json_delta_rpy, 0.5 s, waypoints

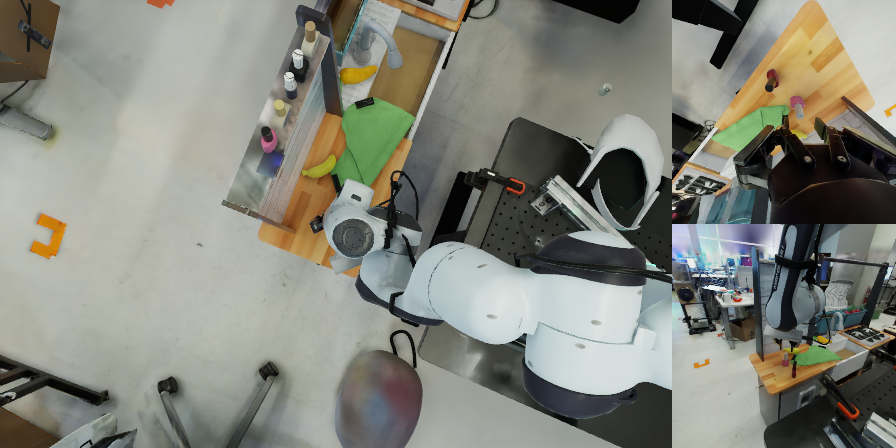R 621 78 106, 17 -16 -97, 67 74 -1, 46. Camera 584 162 1259, 2 -5 -100, -91 -42 0

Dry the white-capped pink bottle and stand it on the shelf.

{"arm": {"position": {"x": 0.7, "y": -0.3, "z": -44.7}, "rotation": {"roll": -0.1, "pitch": -0.4, "yaw": 0.1}}}
